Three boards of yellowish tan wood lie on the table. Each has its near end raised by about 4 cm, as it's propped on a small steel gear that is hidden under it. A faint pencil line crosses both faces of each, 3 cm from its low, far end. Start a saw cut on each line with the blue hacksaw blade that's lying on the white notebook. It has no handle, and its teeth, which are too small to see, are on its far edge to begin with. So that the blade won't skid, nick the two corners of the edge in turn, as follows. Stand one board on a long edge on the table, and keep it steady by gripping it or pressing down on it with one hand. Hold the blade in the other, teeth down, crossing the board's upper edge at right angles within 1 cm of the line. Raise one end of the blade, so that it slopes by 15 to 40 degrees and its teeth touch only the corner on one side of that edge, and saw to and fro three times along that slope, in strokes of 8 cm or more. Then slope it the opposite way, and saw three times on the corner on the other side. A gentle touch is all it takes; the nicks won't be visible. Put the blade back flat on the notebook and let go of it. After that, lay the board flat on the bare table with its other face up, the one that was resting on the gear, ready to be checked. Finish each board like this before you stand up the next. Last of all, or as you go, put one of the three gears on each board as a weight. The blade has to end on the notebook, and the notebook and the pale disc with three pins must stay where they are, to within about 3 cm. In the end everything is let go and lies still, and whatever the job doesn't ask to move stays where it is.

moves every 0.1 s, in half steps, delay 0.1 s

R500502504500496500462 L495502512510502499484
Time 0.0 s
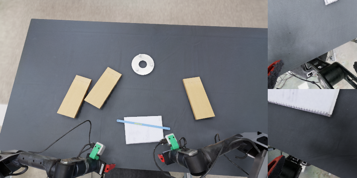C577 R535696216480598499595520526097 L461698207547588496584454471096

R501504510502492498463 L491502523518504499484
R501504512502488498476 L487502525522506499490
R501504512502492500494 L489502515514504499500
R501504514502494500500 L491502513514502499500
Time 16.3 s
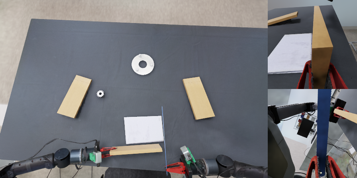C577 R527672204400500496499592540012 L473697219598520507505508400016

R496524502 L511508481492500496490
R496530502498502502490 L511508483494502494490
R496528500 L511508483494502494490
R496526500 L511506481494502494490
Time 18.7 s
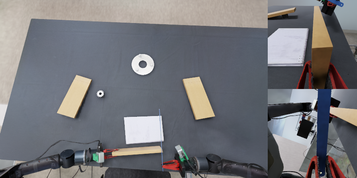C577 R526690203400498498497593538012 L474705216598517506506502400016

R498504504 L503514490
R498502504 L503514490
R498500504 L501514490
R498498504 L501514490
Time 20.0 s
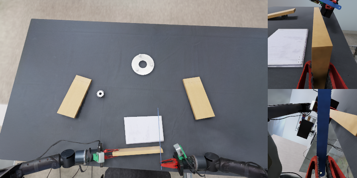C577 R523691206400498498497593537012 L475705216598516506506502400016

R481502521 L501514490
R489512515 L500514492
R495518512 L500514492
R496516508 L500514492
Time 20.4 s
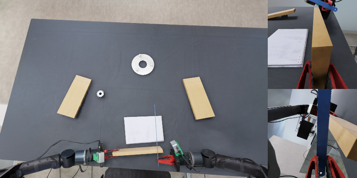C577 R521694209400498498498593536012 L475705216598516506506502400016

R496508504 L502514492
R499508490498500500500 L499514490
R503512480496500498500 L499514490
R503512480 L502514492
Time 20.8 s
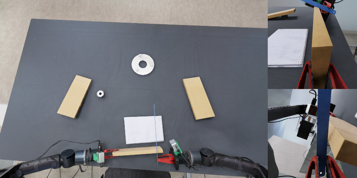C577 R521695208400497498496594535012 L475705216598516506506502400016

R503512478496500496500 L500514492
R502514474 L500514492
R504516468494500496500 L500514492
R504514466494500496500 L500514492
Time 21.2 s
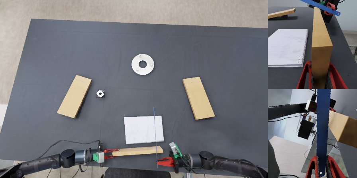C577 R521696204400497497496594533012 L475705216598516506506502400016

R504514466494500496500 L499514490
R506516466496502496500 L500514492
R506514474 L500514492
R506512472494500496500 L500514492
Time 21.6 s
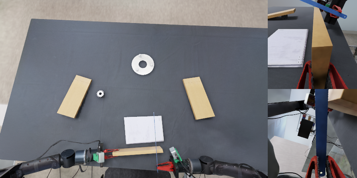C577 R521698198400498498498595532012 L475705216598516506506502400016

R504512472494500496500 L500514492
R504514468 L500514492
R506514466 L499514490
R506512466494500496500 L500514492
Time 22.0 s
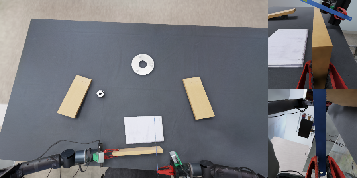C577 R521700194400499498498596529012 L475705216598516506506502400016

R506510466494500498500 L500514492
R504510474 L500514492
R504510472496502498500 L500514492
R504508470 L500514492
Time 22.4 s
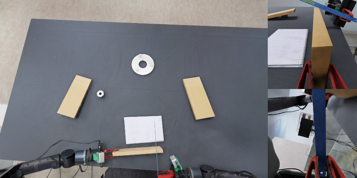C577 R522701188400499498499596528012 L475705216598516506506502400016

R503506476 L500514492
R502500500 L500514492
R501496518 L501514490
R501496520500498498500 L500514492
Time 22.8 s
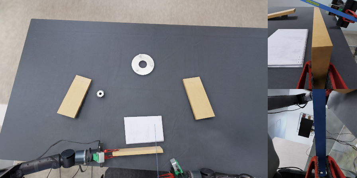C577 R522702186400499498499596527012 L475705216598516506506502400016

R501494524 L500514492
R500494528504500500500 L501514490
R500492532504500500508 L499514490
R498490532 L500514492
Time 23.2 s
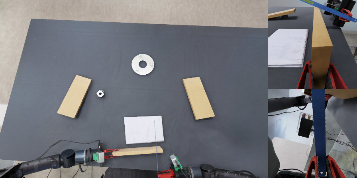C577 R522701191400500498499596527012 L475705216598516506506502400016

R498490532504500500500 L500514492
R498490532 L500514492
R499492524 L500514492
R499492524502500502500 L500514492
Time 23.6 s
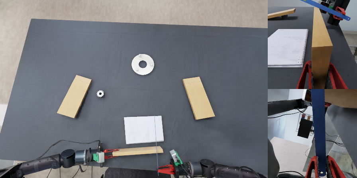C577 R521699197400500498499596529013 L475705216599516506506502400016

R500490526 L500514492
R498488530502498502500 L500514492
R498490532 L500514492
R498490532504500500500 L500514492
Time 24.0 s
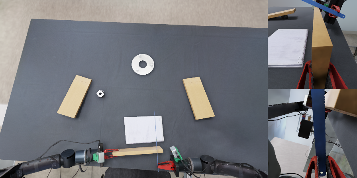C577 R521697202400498498498596529013 L475705216599516506506502400016

R498490530 L500514492
R497492524502500500500 L500514492
R497492524 L500514492
R498490526502498502500 L500514492
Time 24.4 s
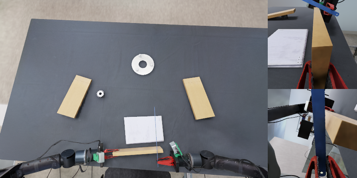C577 R521695207400498498498595531013 L475705216599516506506502400016

R499492520 L500514492
R500502500500500498500 L500514492
R501510480 L500514492
R503512480 L500514492
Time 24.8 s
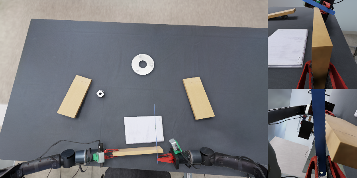C577 R521695209400498497497595532013 L475705216599516506506502400016

R504514474496500496500 L500514492
R504512470496500496500 L498514492
R504516466494502496500 L500514492
R504516466494502498500 L500514492
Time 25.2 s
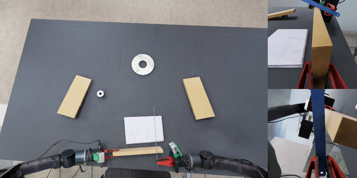C577 R521697204400498497498595530013 L475705216599516506506502400016

R504514466494500498500 L500514492
R504512468494500496500 L500514492
R504510474 L500514492
R506512474 L498514492
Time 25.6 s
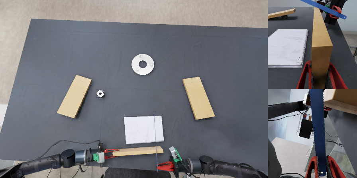C577 R521698199400498497498596527013 L475705216599516506506502400016

R504512470496502498500 L498514492
R504512466 L498514492
R504512466494500496500 L498514492
R504510468494500496500 L498514492
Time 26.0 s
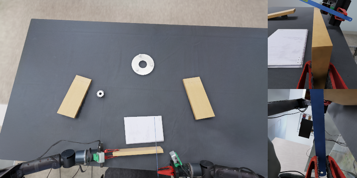C577 R521700194400499498498596526013 L475705216599516506506502400016

R506512468496500496500 L498514492
R506510474 L498514492
R504510474496500498500 L498514492
R504508470 L498514492
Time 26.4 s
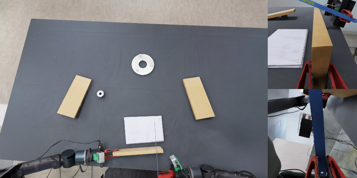C577 R522701189400500498499597524013 L475705216599516506506502400016

R503506476 L498514492
R502500498 L498514492
R501496518 L498514492
R501494520 L498514492
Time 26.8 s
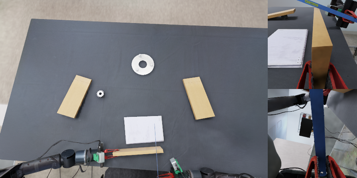C577 R522702187400500498499597523013 L475705216599516506506502400016

R501494524 L498514492
R502494526502500500500 L498514492
R500492532 L498514492
R498492532504500500500 L498514492
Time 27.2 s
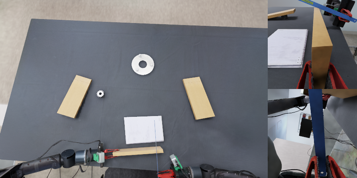C577 R522700192400500498499597524013 L475705216599516506506502400016

R498492532 L498514492
R498492532504500500500 L498514492
R499494524 L498514492
R499492524 L498514492
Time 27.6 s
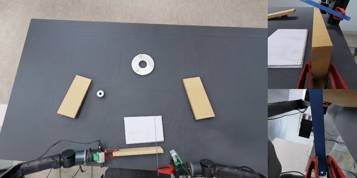C577 R522699196400499498499597526013 L475705216599516506506502400016

R500492526502500500500 L498514492
R498490532 L498514492
R498490532502500500500 L498514492
R498490532502500502500 L498514492
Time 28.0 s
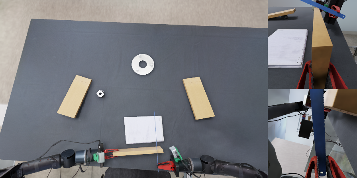C577 R521697201400499497498596527013 L475705216599516506506501400016

R498490532 L498514492
R498494526502500500500 L498514492
R498494526 L498512492
R498492528 L498514492
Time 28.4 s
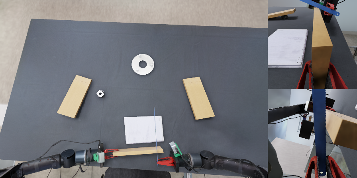C577 R521695206400498497497596528013 L475705216599516506506501400016

R499494522 L498514492
R502504502 L498514492
R503512482498500498500 L498514492
R503512480 L498514492
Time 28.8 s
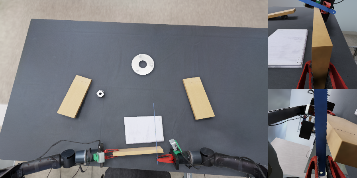C577 R521694208400498497497596529013 L475705216599516506506501400016

R505514476496500496500 L498514492
R504516472496500496500 L498514492
R504516468494502496500 L498514492
R504516466494502496500 L498514492
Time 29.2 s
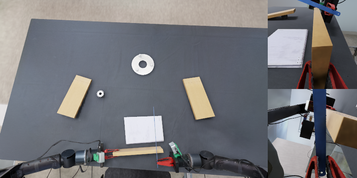C577 R521696204400498497497596527013 L475705216599516506506501400016

R504516466494500496500 L498514492
R506516468494500496500 L498514492
R504514474 L498514494
R504514472 L498514492
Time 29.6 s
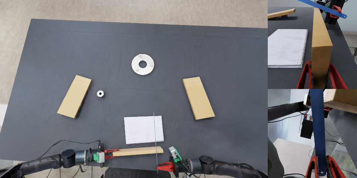C577 R521697199400498497497597524013 L475705216599516506506501400016

R504512470496502496500 L498514494
R506512468494502496500 L498514494
R506514466494500496500 L498514494
R506514466494500496500 L498514492
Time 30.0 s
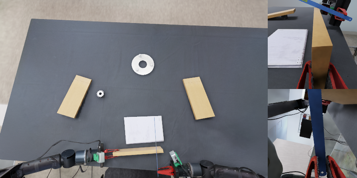C577 R521700193400499498499598522013 L475705216599516506506501400016

R504512466 L498514492
R504510474 L498514494
R504510474496502498500 L498514494
R504508472 L498514492
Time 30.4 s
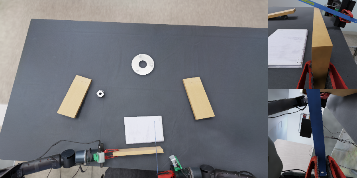C577 R521701189400500498499598521013 L475705216599516506506501400016

R505506476 L498514492
R504500500 L498514494
R503496518 L498514494
R501496520 L498514492
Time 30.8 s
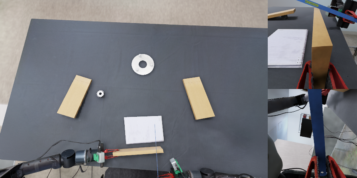C577 R522701187400500498499598520013 L475705216599516506506501400016

R502496526502500498500 L498514492
R500494528 L498514494
R500492532502498500500 L498514494
R500492532504498500500 L498514492
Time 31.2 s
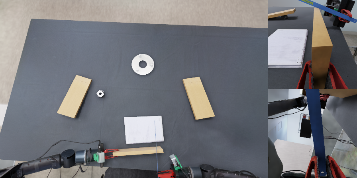C577 R522700191400500498499598520013 L475705216599516506506501400016

R498492532 L498512492
R498490532 L498514492
R499494524502500500500 L498514494
R499494524504500500500 L498514494
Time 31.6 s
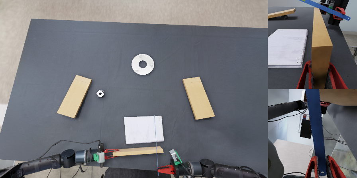C577 R521699197400499498499598522013 L475705216599516506506501400016

R500492526 L498514492
R498490532502500502500 L498514494
R498490532 L498514494
R498492532504500500500 L498514492
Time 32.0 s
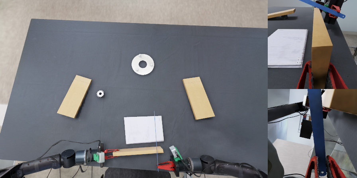C577 R521697201400499497498597524013 L475705216599516506506501400016

R498490532 L498514492
R500494526 L498514492
R500494526 L498514492
R500494528502500500500 L498514494
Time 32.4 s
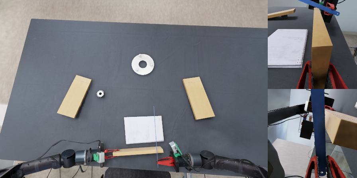C577 R521695207400498497497597525013 L475705216599516506506501400016

R499496522 L498514494
R499500510 L498514492
L498514494
R502490498496500498500 L498514494
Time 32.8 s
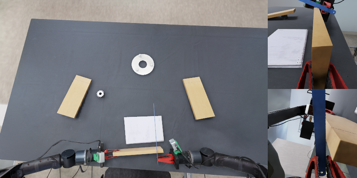C577 R521694209400498497497596527013 L475705216599516506506501400016

R504478492 L498514492
R504472492490500499500 L498514492
R508474494480500497500 L498514494
R506478498472500496500 L498514494
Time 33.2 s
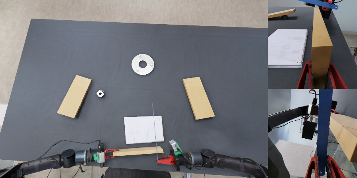C577 R521690208400498497497598519012 L475705216599516506506501400016

R506478500466500496500 L498514492
R506478502462500496500 L498514494
R506478502462500496500 L498514494
R506478502464500494500 L498514492
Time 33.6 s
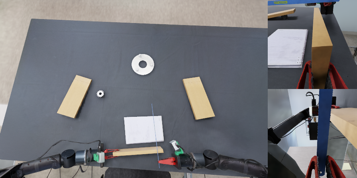C577 R521686208400499497499600492012 L475705216599516506506501400016

R506478502464500494500 L498514492
R508478502462500496500 L498514494
R506480500462500496500 L498514494
R504488500480500497500 L498514492
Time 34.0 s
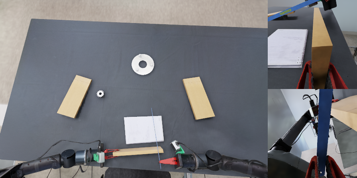C577 R522682208400501497502592460012 L475705216599516506506501400016

R502494500 L498514494
L498514494
L498514494
L498514494
L498514494
L498514494
L498514494
L498514494
L498514494
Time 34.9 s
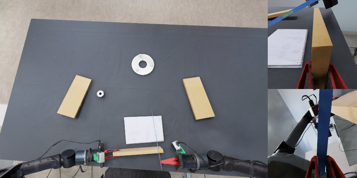C577 R522681208400502497503591459012 L475705216599516506506501400016

R496508498 L498514494
R490516495500502498500 L498514494
R489524491 L498514494
R493526486 L498514494
R497520490 L498514494
R498512492 L498514494
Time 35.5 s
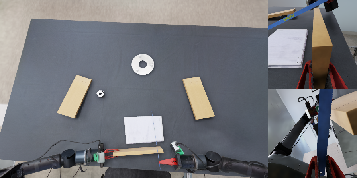C577 R521685207400503498504592460012 L475705216599516506506501400016

R501502484 L498514494
R502498474 L498514494
R503500478 L498514494
R503496476 L498514494
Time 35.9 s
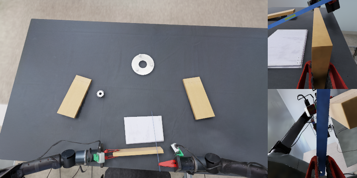C577 R521685204400502497503592461012 L475705216599516506505502400016

R502494474 L498514494
R504492468 L496514494
R504492468 L498514494
R504492468 L498514494
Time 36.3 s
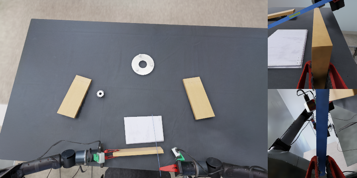C577 R522683200400502497503592461012 L475705216599516506505502400016

R504492468 L496514494
R502492472496500498500 L498514494
R502492472 L496514494
R502492470 L496514494
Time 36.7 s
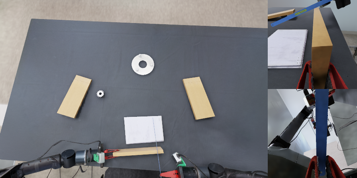C577 R522681194400503497503591459012 L475705216599516506505502400016

R504492468 L498514494
R504492466 L498514494
R504492468 L496514494
R502490468 L496514494
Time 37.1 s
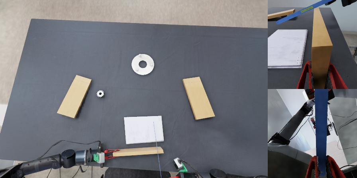C577 R523679189400503497504591460012 L475705216599516506505502400016

R502492472 L498514494
R502490472 L496514494
R502490472496500500500 L496514494
R501492478 L498514494
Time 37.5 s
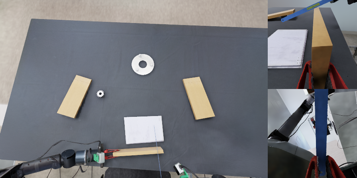C577 R523677184400503497504591460012 L475705216599516506505502400016

R500502500 L498514494
R497508518 L496514494
R497508518 L496514494
R497510522 L498514494
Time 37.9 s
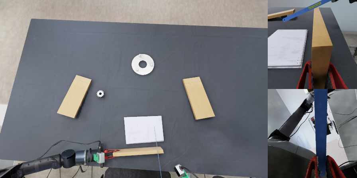C577 R523677184400503497504591458012 L475705216599516506505502400016

R498510526 L498514494
R496512530 L496514494
R496512528 L496514494
R496512528 L498514494
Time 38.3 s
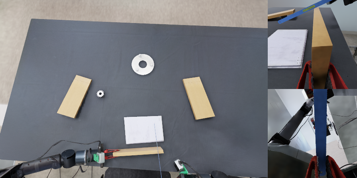C577 R523679190400504498504591458012 L475705216599516506505502400016

R496512530 L498514494
R496510526 L496514494
R495510524 L496514494
R496510526 L498514494
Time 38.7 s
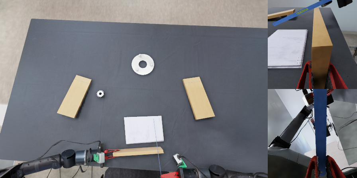C577 R522681195400503498504591458012 L475705216599516506505502400016

R496512528 L498514494
R496512528 L496514494
R496510528 L498514494
R494512530 L498514494
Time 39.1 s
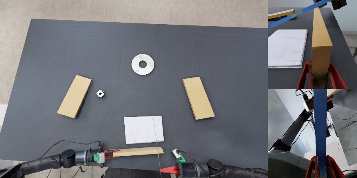C577 R522683200400503498504591458012 L475705216599516506505502400016

R495510524 L496514494
R495510524 L498512494
R498512526 L498514496
R497510520 L496514494
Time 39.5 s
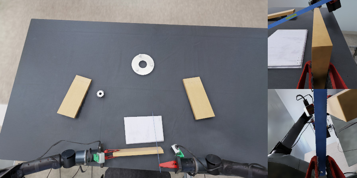C577 R522685205400503498504591458012 L475705216599516506505502400016

R498502496 L498514494
R501496478 L498514494
R503496478 L496514494
R502494474 L496514494
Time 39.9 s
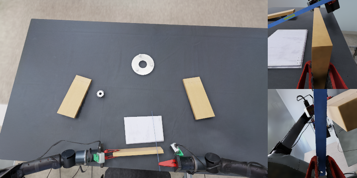C577 R521685204400502497503591459012 L475705216599516506505502400016

R504494472 L498514494
R504492468 L498514494
R504492468496500500500 L496514494
R502490468 L496514494
